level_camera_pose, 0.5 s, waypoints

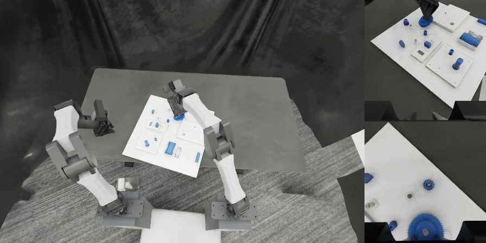R -6 914 549, -20 91 36, 89 1 46, 29. L -326 855 432, 71 65 28, 37 -1 -93, 26. Camera 961, 1 87 49, 100 -1 0
R498728387480591536589501546029 L418714358571565528537499407026

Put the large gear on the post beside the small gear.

R498728387480591536589501546047 L418714358571565528537499407025
